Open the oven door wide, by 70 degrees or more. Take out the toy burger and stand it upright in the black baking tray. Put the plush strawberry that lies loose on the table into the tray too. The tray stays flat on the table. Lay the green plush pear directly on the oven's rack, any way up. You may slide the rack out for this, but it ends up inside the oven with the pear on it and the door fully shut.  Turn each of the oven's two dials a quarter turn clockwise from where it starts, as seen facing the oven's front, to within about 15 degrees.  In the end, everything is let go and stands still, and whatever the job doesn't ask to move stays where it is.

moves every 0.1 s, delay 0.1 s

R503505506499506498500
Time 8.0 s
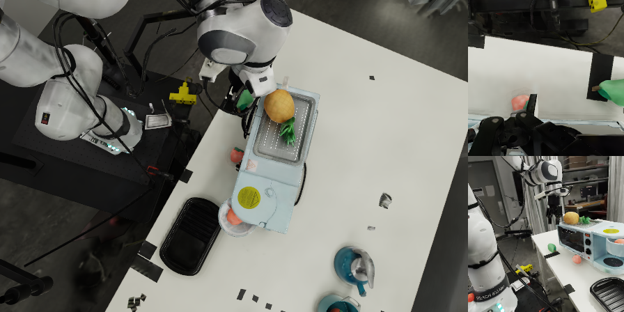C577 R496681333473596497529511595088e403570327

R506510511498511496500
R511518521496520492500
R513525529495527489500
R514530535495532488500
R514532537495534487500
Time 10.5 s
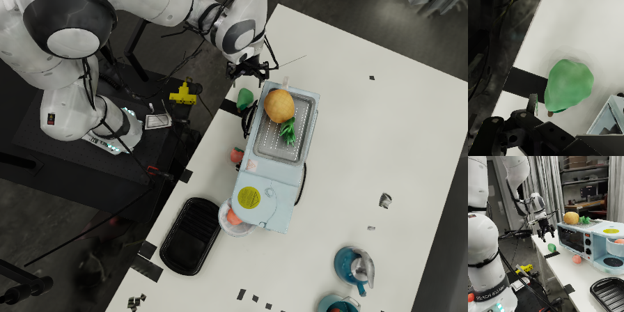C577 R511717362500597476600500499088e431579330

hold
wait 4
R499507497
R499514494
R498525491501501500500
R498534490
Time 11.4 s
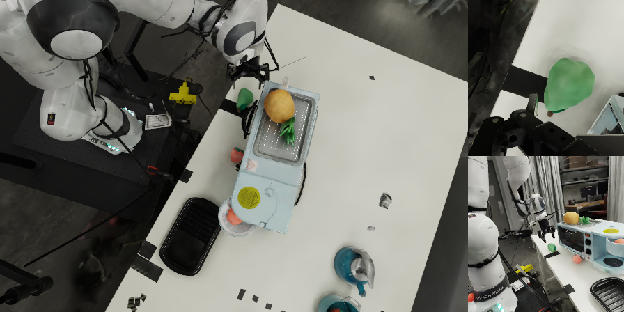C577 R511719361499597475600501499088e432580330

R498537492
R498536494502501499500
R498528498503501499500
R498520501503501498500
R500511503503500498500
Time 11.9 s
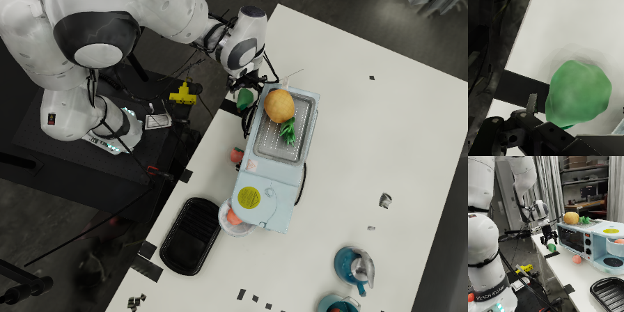C577 R510730356497596474600502498088e439584329

R500505504502500498500
R500502504502500498460
R501501504502500498460
R501501504503500498460
R501501503503499498460
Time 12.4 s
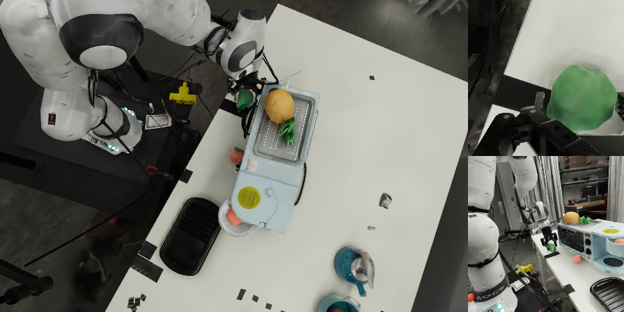C577 R510732356498596474600502497071e440585329

R500501502502499498460
R498501501501499499460
R497501500501500500460
R497500500501500500460
R497500500500500500460
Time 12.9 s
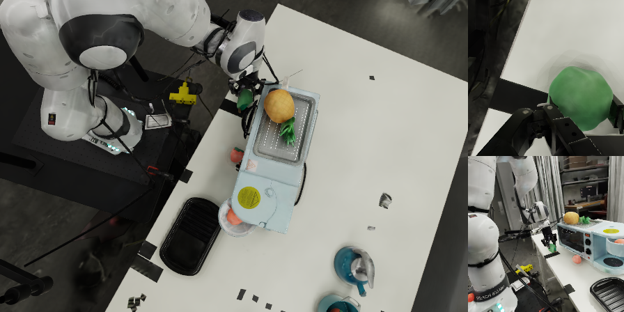C577 R511732357499597476600500498050e440585329

R497499499
R498499499
R498499499
R498498499
R498498499
R499499499
R500491503
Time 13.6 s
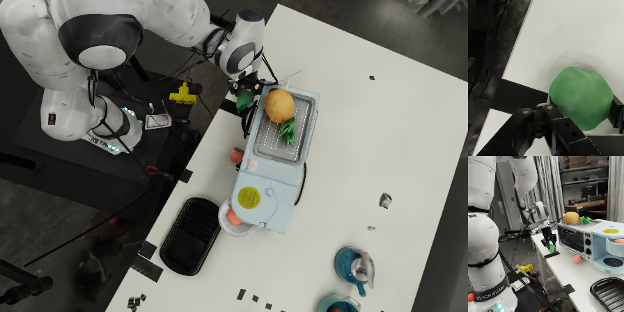C577 R510732357499597476600500498050e440585329

R502484507
R503477510
R503472512
R502476509
R501482506
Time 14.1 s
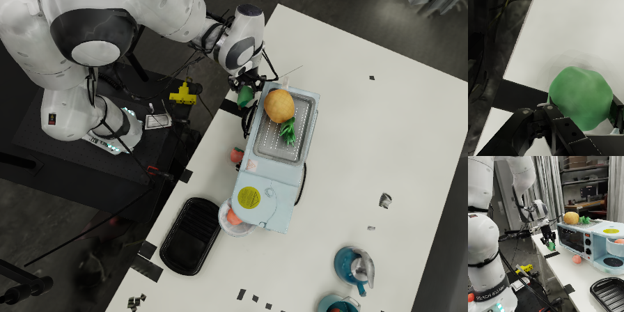C577 R511728359501597476600498497050e438583330

R500489503
R499494501500499503490
R499496501500499503490
R499496501500499503490
R500496501500499503490
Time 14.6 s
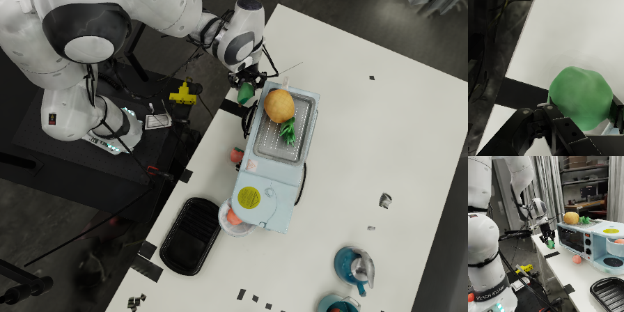C577 R511726360501597476600498497050e436582330

R502496501
R503497500
R503499499
R502500499
hold
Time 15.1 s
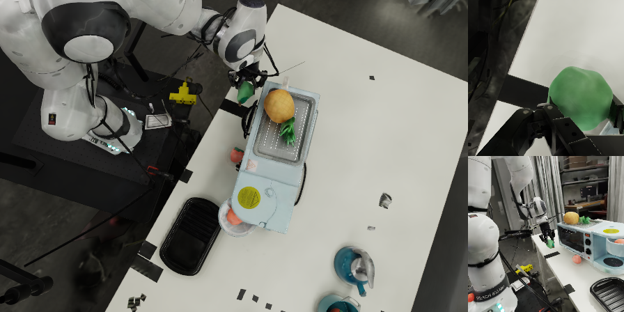C577 R511724361499597476600500498050e435582330

hold
hold
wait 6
R502501505500493500490
R504501509500487500490
R507501517500476500490
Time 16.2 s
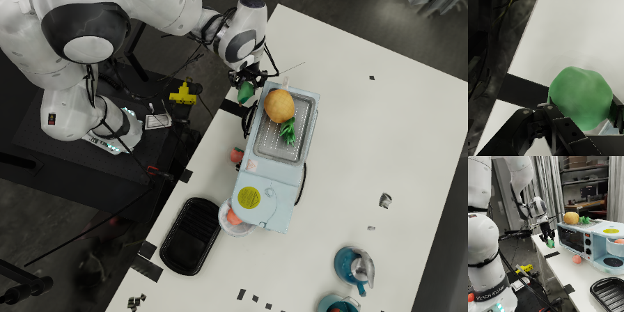C577 R511724361499597476600501500050e436582330

R511500522500469499490
R514501525500463498490
R516502527501460498490
R516504524501459498490
R515506521501459498490
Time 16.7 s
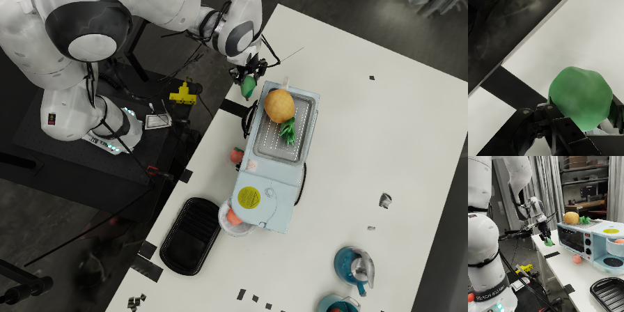C577 R513723368507597477592502538050e436582331

R514508517501458498490
R512509514501458498490
R508512515502459499490
R503514518502461499490
R499518515502471499490
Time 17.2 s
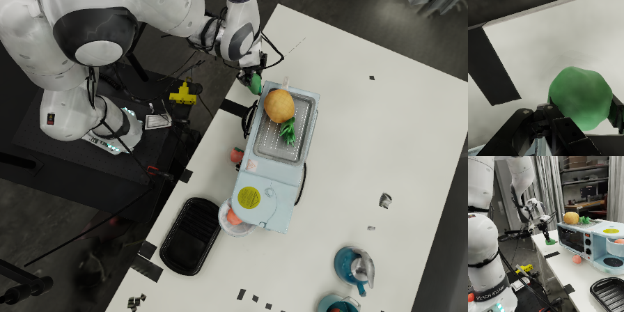C577 R519725372518597483564502577050e438584330

R499521509502479499490
R499520505502487499490
R499518503502492499490
R500512502502495499490
R502507503502496499490
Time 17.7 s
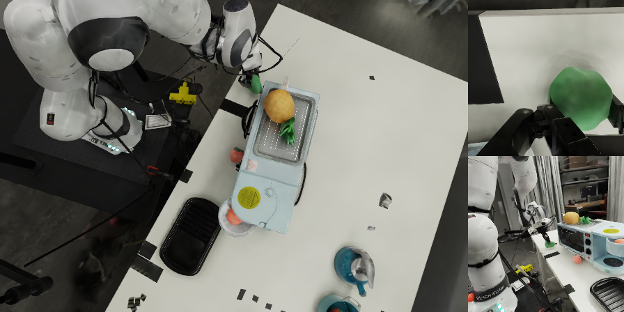C577 R518730374520597487547502588050e442586329

R503504503502497498490
R503503503502497498490
R503503503502497498531
R503503503502497498531
R502503502502498499531
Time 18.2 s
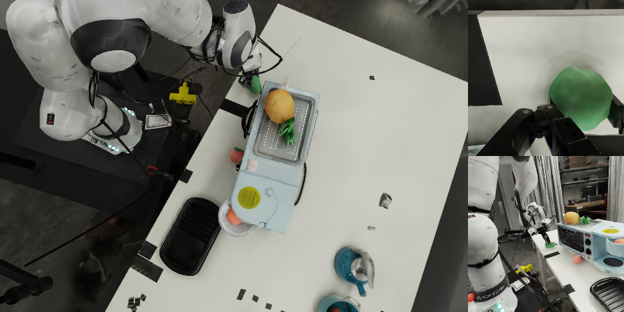C577 R519731374520597488545502589053e443587329

R500503501501499499523
R499502501500499500514
R498501501500500500505
R498499502
R499499501
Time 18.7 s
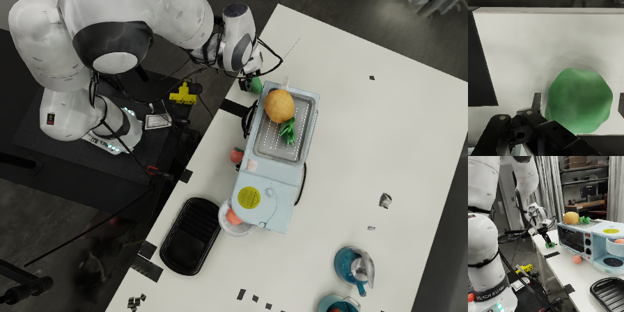C577 R519732374521597489544500590080e443587329

hold
hold
hold
hold
hold
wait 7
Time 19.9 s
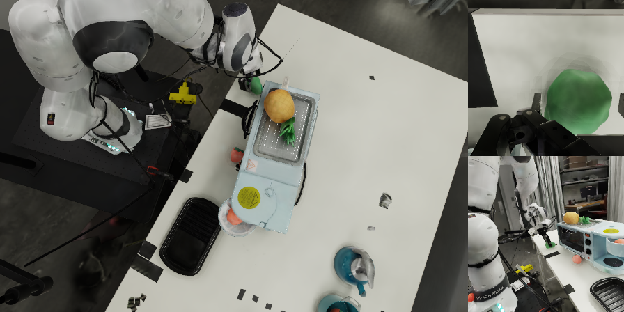C577 R519732375521597489544500590080e443587329

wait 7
R497491501
R495481501
R490468498500499500500
R484459493501497501500
R474458475503496503486
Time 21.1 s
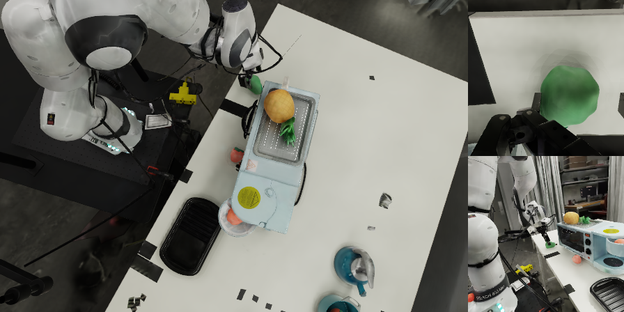C577 R519727377521597491546498589080e439585329

R466461458506494505486
R462470445508493506488
R468480449507493504500
R469485449506493503500
R473490461505494502500
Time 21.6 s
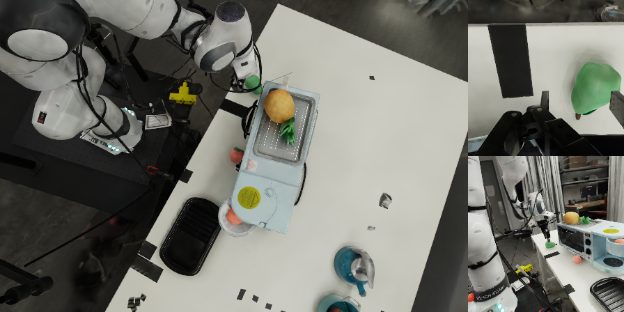C577 R509716365513599502545492589066e422575327

R468487455508493503500
R464484446510492504500
R459481435512491505500
R456478427512490505500
R464475424510492499500
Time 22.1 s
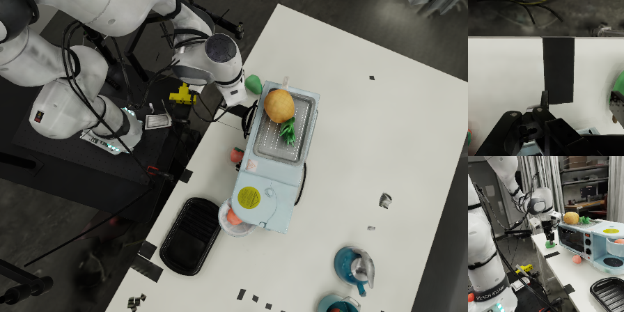C577 R497712347507599516542483589066e406571330

R472474427507493493500
R482475427503496486500
R489475427501497481500
R494475425499499477500
R498476421497500475500
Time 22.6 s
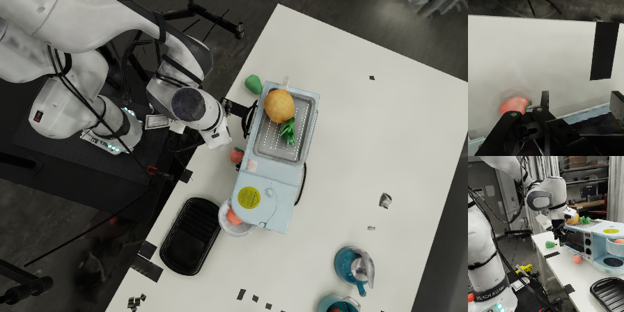C577 R491703319519595524537470588066e390570330

R499477420495500475500
R499478422494500475500
R500481432495500478500
R501484443495500481500
R502490464495499488500
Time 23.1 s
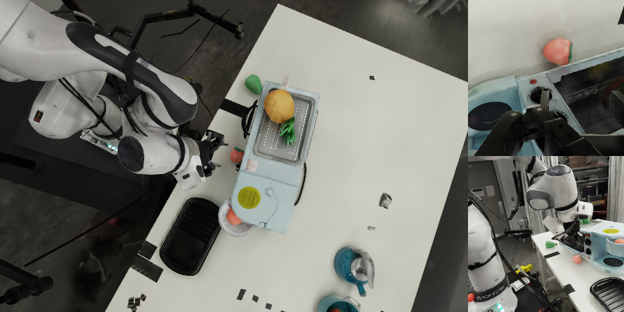C577 R490695291548585521531461587066e381571327

R504495481495498494500
R506497492496497498500
R506498495496497499500
R506498494496497499500
R505498493496498499500
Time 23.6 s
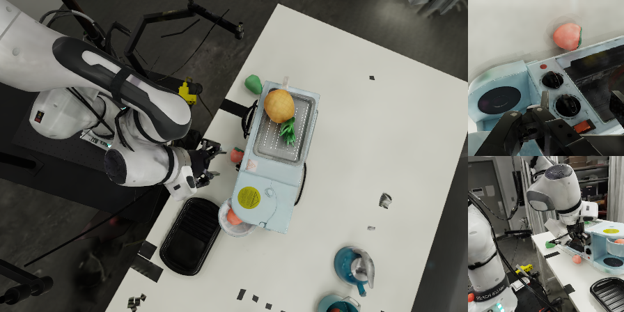C577 R490694286554582519529460587066e380571325

R504499494497498499500
R503500495
R502501497
R501502498
R501503498
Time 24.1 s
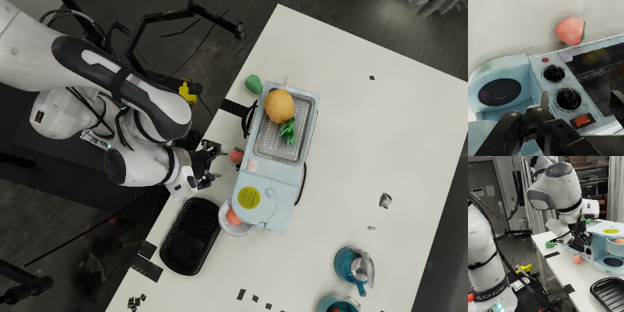C577 R491692284555582518526463589066e380571325

R500503499
R500503499
hold
hold
hold
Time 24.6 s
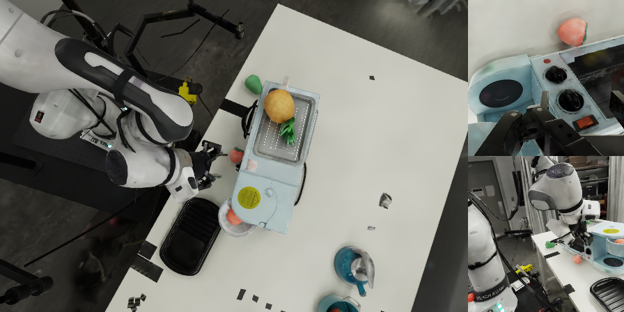C577 R491693284554582518526463589066e381571325

hold
hold
hold
R503502501497501499472
R507504502494502497472
R513511503493502497475
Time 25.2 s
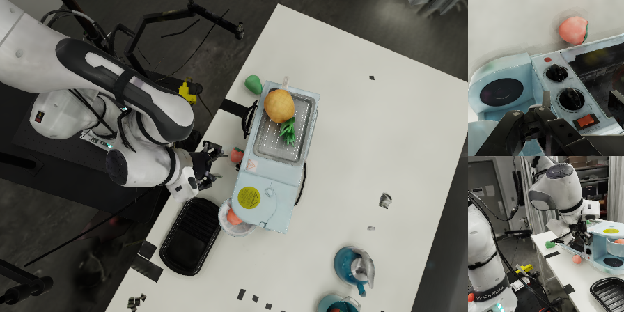C577 R492693284556582516527464589058e382571324

R516518505493501497485
R518523504495500499495
R520525500497500501500
R519523497
R518520495
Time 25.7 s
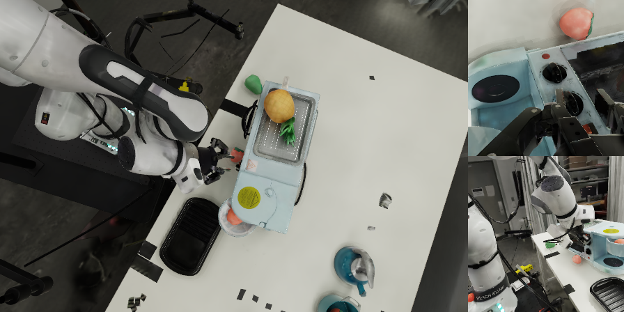C577 R497698286559580511527468591038e390570321

R514515495
R511511496
R508506497
R505502498
R503499499
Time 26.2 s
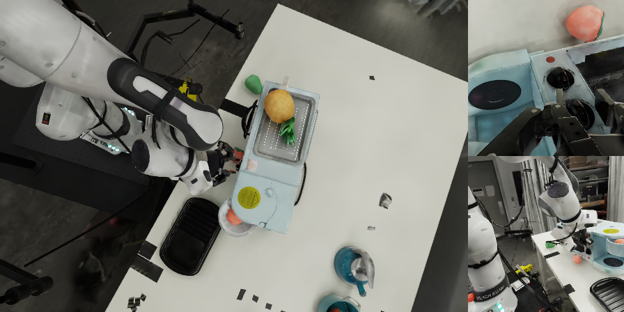C577 R501704285557581510528469591038e400570319

R502498499
R502498499
R502498499
R502498499500500499462
R501499500500500499462
R500499500500500499465
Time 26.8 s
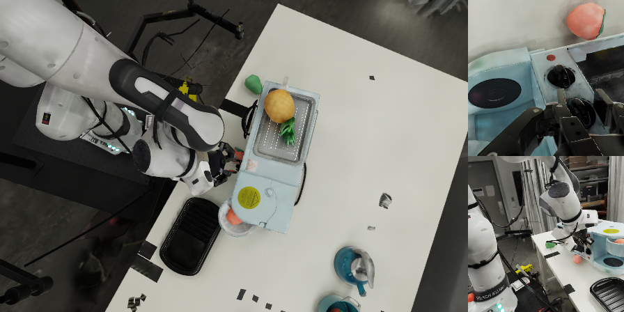C577 R501704285558581510528469591030e400570318

R500500500500499500475
R499500499500500500485
R499500499500500500485
R500500500505500499485
R500500500510500497490
R500499501518500495490
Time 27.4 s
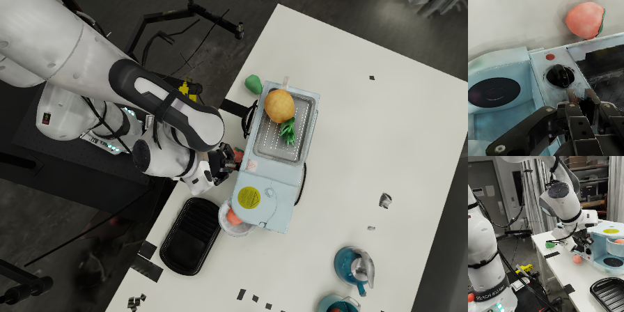C577 R501704285558580510527468591015e400570318

R500499502525499493490
R500499502529499492490
R500498502531499492490
R500498502532500492490
R500498502532500493490
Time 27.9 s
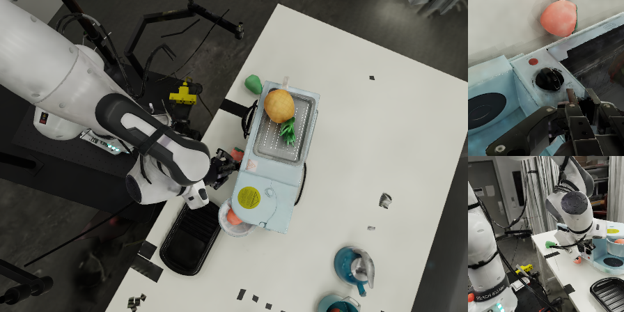C577 R502703286566567533522441578015e402571314

R500498501532499493490
R500498501533499493490
R500498501533499493490
R500498501534498493490
R500498501534498493490
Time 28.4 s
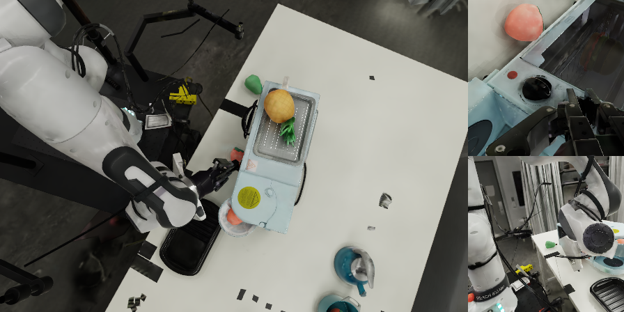C577 R502702287573543553513415551015e415575306

R500498501534498493490
R499498500534498493490
R499498500534498494490
R499498500531498495490
R499498500528498496490
